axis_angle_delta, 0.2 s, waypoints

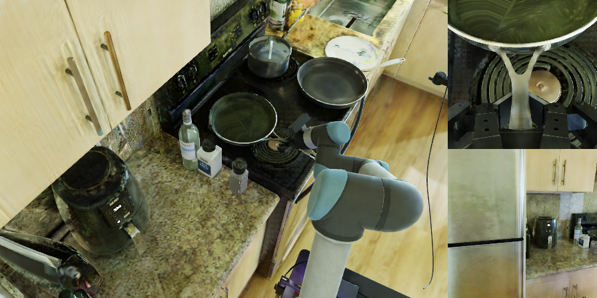R 585 -410 139, 65 3 -76, 5 -100 0, 8. Camera 119 386 1273, 43 -43 -79, -71 -70 0

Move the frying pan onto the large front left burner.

position: -3.8 -1.4 -0.5; rotation: 0.61 0.79 0.00 0.1; gripper: 0.0
